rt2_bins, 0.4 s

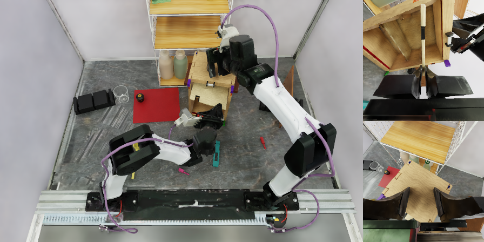R 440 -102 289, 82 35 -45, 39 -92 0, 69. L 315 -105 187, 100 -8 3, -5 -26 96, 6. Camera -189 12 955, 50 2 -87, 0 -100 -3

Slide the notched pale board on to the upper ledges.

0 128 128 128 128 128 128 40 144 125 125 123 130 129 255
